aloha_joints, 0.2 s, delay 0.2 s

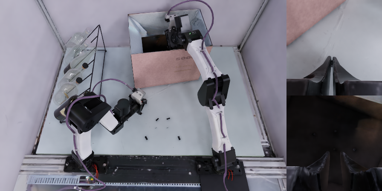R joints 18 141 147 -47 -6 -4, 588 -99 185, 68 32 -65, 42 -91 0, 19. L joints -40 110 26 71 0 -1, 326 34 43, 75 -62 -22, -63 -77 1, 3. Camera -183 9 954, 51 3 -86, 2 -100 -3
[-0.691, 1.920, 0.448, 1.244, -0.003, -0.010, 0.04, 0.321, 2.468, 2.571, -0.826, -0.097, -0.076, 0.22]

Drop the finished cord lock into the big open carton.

[-0.690, 1.953, 0.444, 1.281, -0.003, -0.003, 0.00, 0.321, 2.468, 2.571, -0.826, -0.097, -0.076, 0.23]
